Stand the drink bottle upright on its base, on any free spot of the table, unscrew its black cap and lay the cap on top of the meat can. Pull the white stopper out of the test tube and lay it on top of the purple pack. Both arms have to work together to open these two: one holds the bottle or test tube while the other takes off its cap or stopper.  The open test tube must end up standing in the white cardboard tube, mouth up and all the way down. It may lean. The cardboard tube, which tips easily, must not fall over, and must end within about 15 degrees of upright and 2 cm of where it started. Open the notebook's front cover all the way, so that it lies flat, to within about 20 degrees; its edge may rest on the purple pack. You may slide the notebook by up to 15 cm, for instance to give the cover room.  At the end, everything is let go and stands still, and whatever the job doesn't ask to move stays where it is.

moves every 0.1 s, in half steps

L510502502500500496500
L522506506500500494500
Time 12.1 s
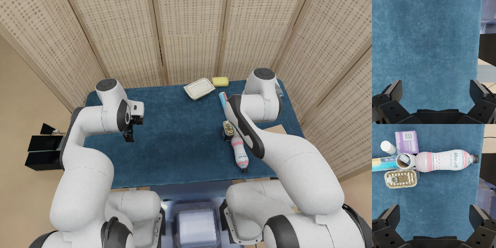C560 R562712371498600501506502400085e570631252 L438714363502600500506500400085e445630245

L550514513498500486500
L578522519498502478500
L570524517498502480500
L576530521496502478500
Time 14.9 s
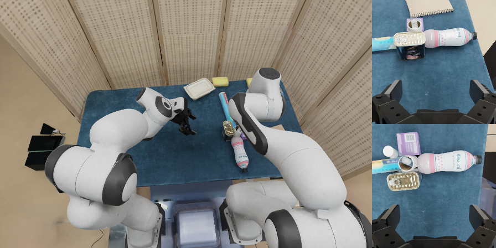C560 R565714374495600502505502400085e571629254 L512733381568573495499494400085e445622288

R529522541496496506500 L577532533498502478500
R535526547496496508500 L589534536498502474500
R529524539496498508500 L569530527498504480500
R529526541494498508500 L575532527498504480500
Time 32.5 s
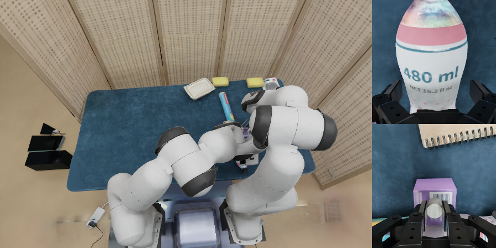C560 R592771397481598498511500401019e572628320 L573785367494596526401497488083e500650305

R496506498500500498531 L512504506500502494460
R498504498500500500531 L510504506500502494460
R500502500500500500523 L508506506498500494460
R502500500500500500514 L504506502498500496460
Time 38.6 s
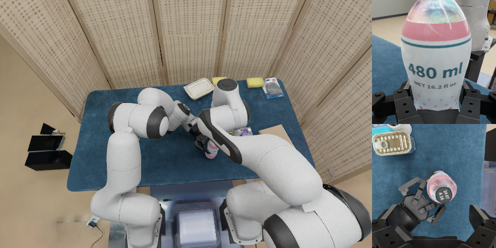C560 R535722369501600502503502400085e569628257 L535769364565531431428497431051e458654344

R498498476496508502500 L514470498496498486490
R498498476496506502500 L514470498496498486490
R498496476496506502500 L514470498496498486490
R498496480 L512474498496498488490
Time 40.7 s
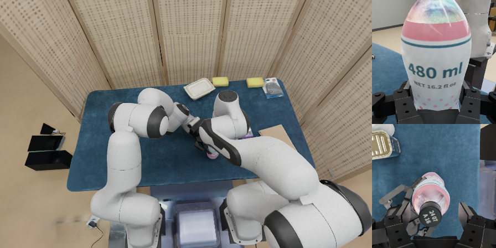C560 R537736364500600498499498400060e570627259 L537767363568525431429500430051e458655345

R494532514506496500500 L504518504
R492518514506496500500 L504516504
R492512514506496500500 L504516504
R494508514506498500460 L504512502
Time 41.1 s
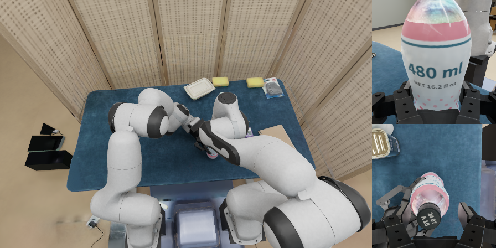C560 R537739364500600498499498400059e570627261 L537768364568525431429500430051e458656345

R494508514504498500460 L504508500
R496508514504498500460 L502506498
R496508512504498500460 L502506498
R496508508502498500461 L502504498
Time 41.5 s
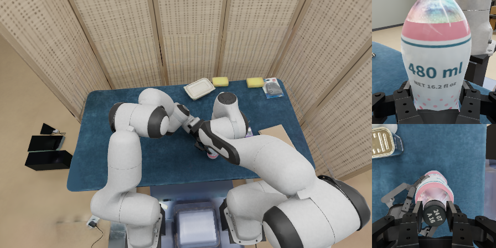C560 R537739365500600500499500400030e569626262 L537769364568525431429501430051e458656345

R498508502500498500470 L502504500
R498506502500498500471
R498506502500498500471
R498506502500498500471
R498506502
R498506502
R500506502
R500506502
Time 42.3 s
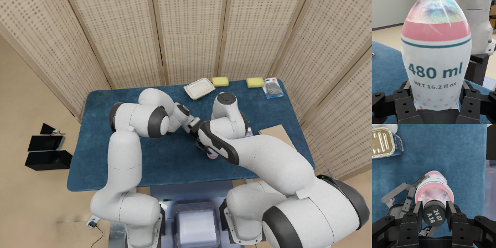C560 R537739365500600500500500400029e569626262 L537769364568526431429501430051e459657345

R498504502500470500490
R498504500500440500490
R498504500500400500490
R498504500500370500490
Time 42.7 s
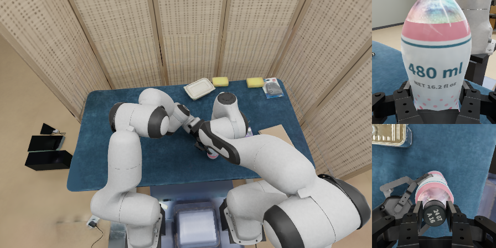C560 R537739366500600500531500405029e571626262 L537769364567526431428500430051e459657345

R498502498500352500490
R498502498500344500490
R498502496500342500490
R498502496500340498490
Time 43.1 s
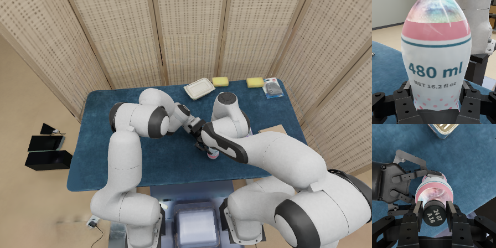C560 R536739366499600501589501454029e577626265 L537769363567526431428500431051e459656345

R500500494500340498490
R502500494498338498490
R504504492498338496490
R506508490498338496490
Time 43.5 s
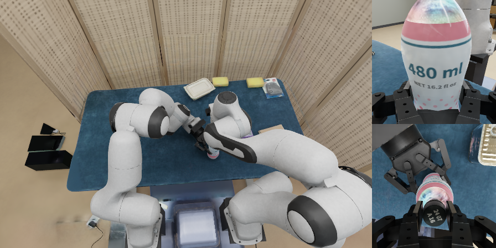C560 R535737367498600502594501533029e584626267 L537769364567526431428500430051e459656345

R508504488496368496490
R512494490496400496490
R512486490496426494490
R514480490496444494490
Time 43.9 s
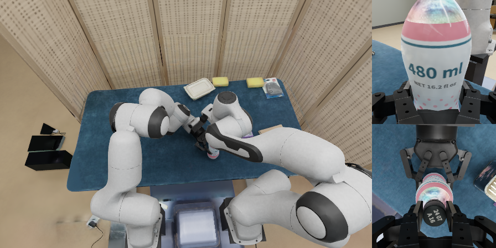C560 R535737366498600501566500575029e589627269 L537769364567526431428499430051e459656345

R514474492496456494490
R514472494498466496490
R514468494498470496490
R514464494498472498490 L496502500
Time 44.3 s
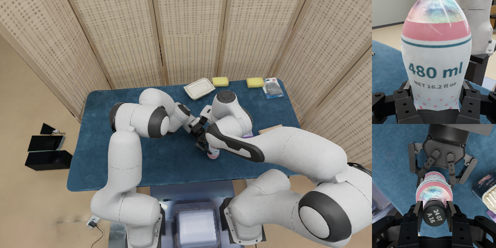C560 R535736366499600501553500585029e590627270 L538769364567526431428500430051e459656345

R514460496498472498490 L496502500
R514466496498478498490 L496502500
R514472496498486498490 L496502500
R516478498498492496490 L496502500
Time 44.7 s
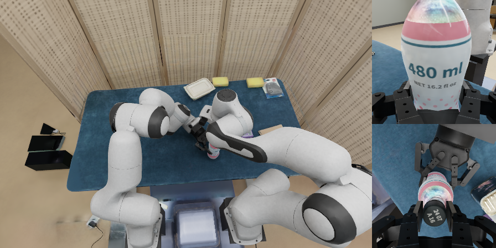C560 R534734365498600500546500589029e592628269 L538769364567526431428500430051e459656345

R518480500498494496490 L496502500
R518480500500494496490 L496502500
R520480502500496496490 L496500500
R516482502
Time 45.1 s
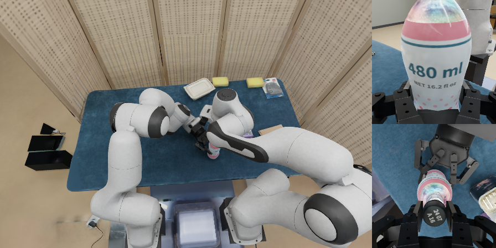C560 R535733366500600500544500590029e593628269 L538769364567526431428500430051e459656345

R510486500
R504494498
R500498498
hold
